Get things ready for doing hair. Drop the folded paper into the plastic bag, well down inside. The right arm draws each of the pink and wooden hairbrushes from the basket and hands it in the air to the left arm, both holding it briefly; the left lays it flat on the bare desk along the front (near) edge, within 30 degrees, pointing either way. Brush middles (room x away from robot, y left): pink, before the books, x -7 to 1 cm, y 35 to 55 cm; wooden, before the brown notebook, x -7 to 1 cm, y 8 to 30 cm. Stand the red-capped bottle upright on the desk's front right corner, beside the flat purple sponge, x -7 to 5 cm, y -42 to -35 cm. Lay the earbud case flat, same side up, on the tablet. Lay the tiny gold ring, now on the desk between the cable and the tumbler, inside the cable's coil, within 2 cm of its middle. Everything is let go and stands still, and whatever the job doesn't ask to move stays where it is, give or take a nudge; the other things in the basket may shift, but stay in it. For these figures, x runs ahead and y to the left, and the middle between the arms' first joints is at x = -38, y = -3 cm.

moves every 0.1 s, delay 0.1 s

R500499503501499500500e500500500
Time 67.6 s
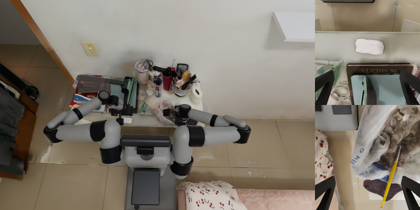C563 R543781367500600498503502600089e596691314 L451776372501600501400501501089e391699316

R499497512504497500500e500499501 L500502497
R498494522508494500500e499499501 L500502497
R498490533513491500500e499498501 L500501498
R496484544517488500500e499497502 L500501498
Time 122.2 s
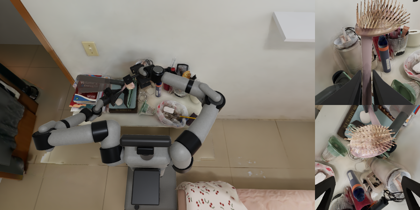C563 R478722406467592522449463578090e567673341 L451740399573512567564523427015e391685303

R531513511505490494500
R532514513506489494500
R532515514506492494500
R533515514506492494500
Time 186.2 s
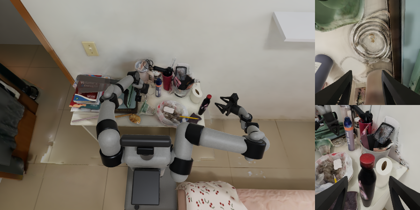C563 R600744385432531566570499572055e597675294 L480794429507598517403503523039e445704358

hold
hold
hold
hold
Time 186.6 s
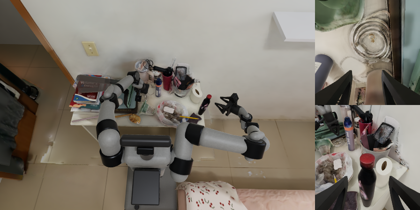C563 R600744385432531566570499572055e597675294 L480794429507598517403503523039e445704358

done
